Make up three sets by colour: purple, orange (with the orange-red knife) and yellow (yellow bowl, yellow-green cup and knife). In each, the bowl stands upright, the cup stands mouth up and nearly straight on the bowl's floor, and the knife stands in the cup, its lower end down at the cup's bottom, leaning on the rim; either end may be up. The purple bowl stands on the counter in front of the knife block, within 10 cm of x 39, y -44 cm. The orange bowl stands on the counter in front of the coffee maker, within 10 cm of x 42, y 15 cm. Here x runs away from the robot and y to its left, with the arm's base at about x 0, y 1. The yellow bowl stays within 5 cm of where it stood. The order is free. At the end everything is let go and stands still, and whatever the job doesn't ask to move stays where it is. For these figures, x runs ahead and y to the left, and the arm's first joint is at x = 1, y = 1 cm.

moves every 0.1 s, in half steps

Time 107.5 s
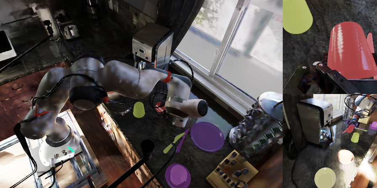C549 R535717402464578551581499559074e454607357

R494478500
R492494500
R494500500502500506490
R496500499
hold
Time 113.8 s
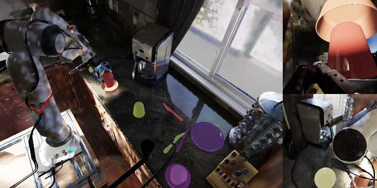C549 R446705455557572460558499581074e404584386

R499544511498492501490
R499538511498492501490
R499534513500492500490
R499526513500492500490
R499524511500492500490
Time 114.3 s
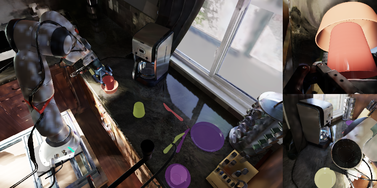C549 R446711455557572460558499581074e409586390

R499522511500492500490
R499522511500492500490
R499522511500492500490
R499524511500492500490
R499518511498492501490
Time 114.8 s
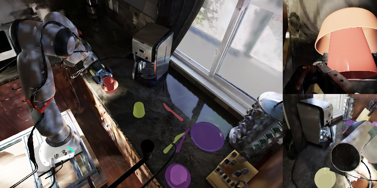C549 R446714455557571460558499581074e411587391

R499514511498490501490
R501508510500490500490
R501506510500492500490
R501504510500492500490
R500504508500492500490
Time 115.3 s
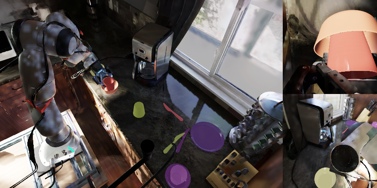C549 R446715455558571460558499582074e412588392

R498504509500492500490
R498504507501494502490
R499504502
hold
R503502497
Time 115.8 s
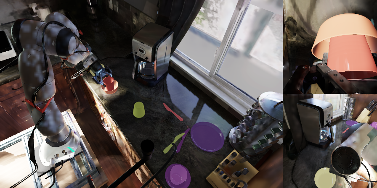C549 R446715457558572462556499583074e411588393

R501500496
R501500496
R499500496
R499500496
R499500496
R499500496
R499500496
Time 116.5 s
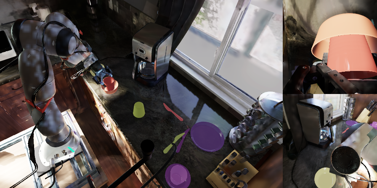C549 R446715457558572462555499583074e411588393

R499498496500500500515
R499498496500500500515
R499498496500500500515
R499496498500500500509
R501494502
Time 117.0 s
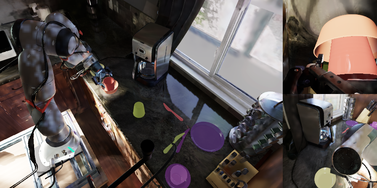C549 R446716456558572462555500583089e411588392

R501492504
R501494504
R501496502
hold
hold
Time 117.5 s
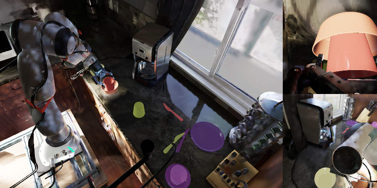C549 R446715456559571462555499584089e410587392

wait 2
R484474510
R470448520
R454416531
R445394535
R471412514495512495500
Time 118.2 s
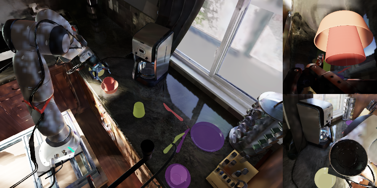C549 R440705461558572463555499584089e406585390

R497438490492524492500
R534474464489534490500
R555498449487540491500
R554512453490540492500
R553516451490534494500
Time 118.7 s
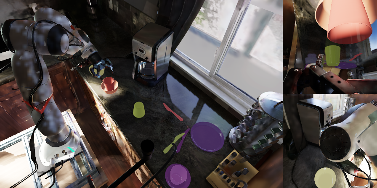C549 R448698454556566450567499574089e406585389

R555512449493528496500
R562506443495526495500
R546502455497520495500
R549500450497514495500
R552498445497510495500
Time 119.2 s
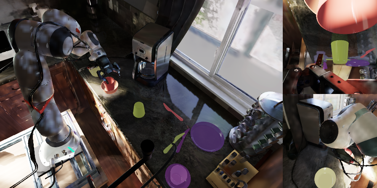C549 R458700445549565442576501565089e410586389

R561496434497508495500
R554494447497504497500
R560498445497502497500
R563502442498502494500
R570506436498502494500
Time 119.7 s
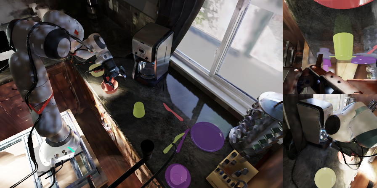C549 R469700435547564439579501561089e410585385

R557506448
R558508446497502497500
R558510446
R557512448497502497500
R553512451
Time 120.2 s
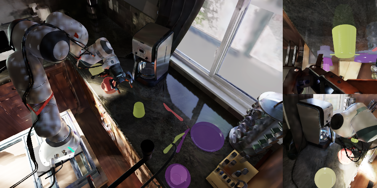C549 R479702425545563436581501558089e411584383

R547512459497500497500
R539510467
R532510473497500497500
R529510476
R526510481
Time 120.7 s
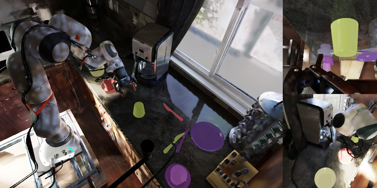C549 R485703420544562435582501557089e413584382

R521510486
R519510487
R519510487
R517510487
R517510487497498497500
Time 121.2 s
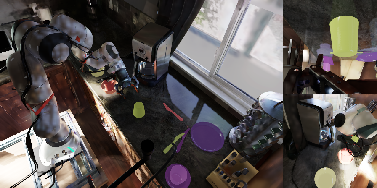C549 R487703418544562435582500557089e413584381

R518510489
R514510492
R513510495
R511510495
R510510497
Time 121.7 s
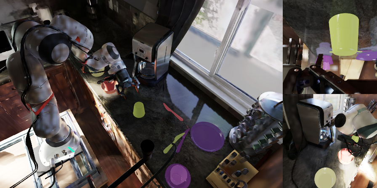C549 R489703417545561435582500557089e413584381

R508510498
R504510501
R501506502
hold
hold
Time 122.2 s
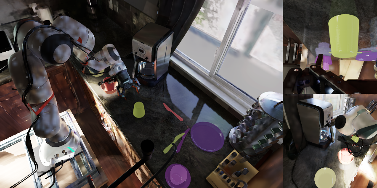C549 R489705416545561435582501558089e415585382

R499498504
R499498504
R499498504
R499498504
hold
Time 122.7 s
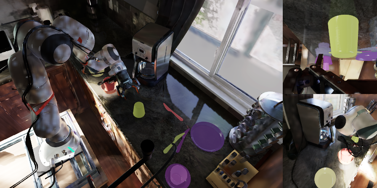C549 R489705416546561435582500557089e415585382

hold
hold
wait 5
R513518480
R525538460
R534556448
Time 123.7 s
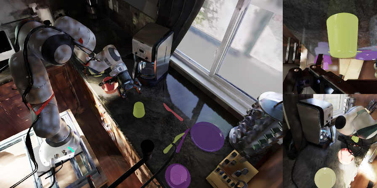C549 R492706414546560434582500557089e416585382

R534568441
R528564447
R521556455
R516542465
R511532472
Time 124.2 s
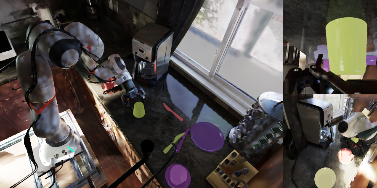C549 R497716406546559434582501557089e422588383

R507524478
R504520482
R500516485
R497512488
R496510491504500501460
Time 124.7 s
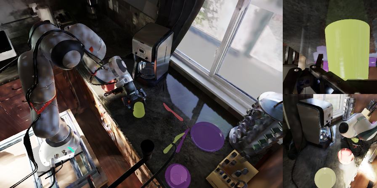C549 R499718404546559434582500557087e424589383

R496508491504500501460
R496508491504500501460
R496508491505500503460
R496506493502500501460
R494506493502500501460
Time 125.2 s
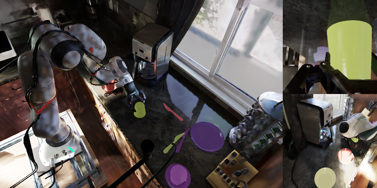C549 R499718404546560434582500557066e424588383

R493506496502500501460
R493506498
R493506498
R493506498
R496506499
